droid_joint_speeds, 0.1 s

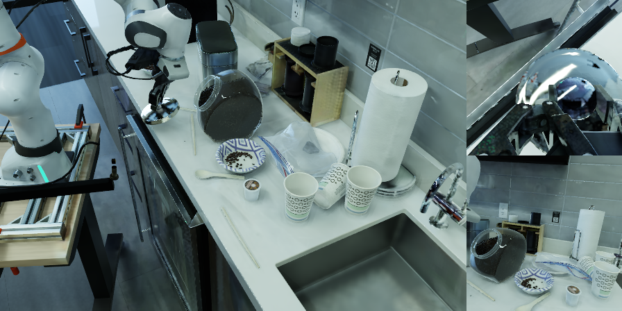R joints 4 -10 13 -148 16 123 24, 340 145 90, -29 12 -95, 32 95 3, 43. Camera 506 -1091 921, 5 76 -65, 100 -6 0

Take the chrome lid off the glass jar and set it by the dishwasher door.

[0.02, 0.19, 0.00, -0.03, 0.01, 0.23, -0.06, 0.97]
